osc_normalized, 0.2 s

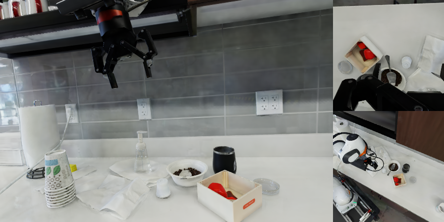R 320 -43 371, 8 -18 -98, -25 95 -19, 83. Camera -15 -303 346, 88 46 -11, 45 -89 -7

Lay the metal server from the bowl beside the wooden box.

[0.258, -0.016, -0.291, 0.110, 0.024, 0.063, -0.99]
